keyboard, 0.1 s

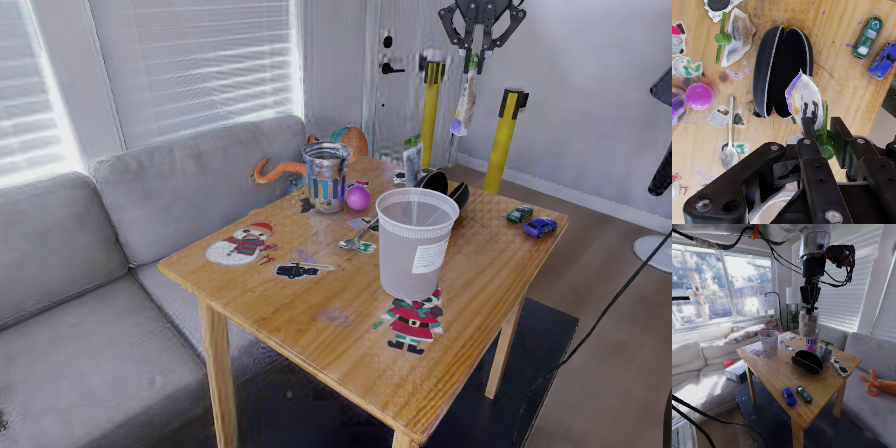R 230 146 755, 1 100 -1, 91 -1 -40, 18. Camera 433, 0 52 86, 100 -1 0

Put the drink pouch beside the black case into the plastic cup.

> a6 r2 s11 x18
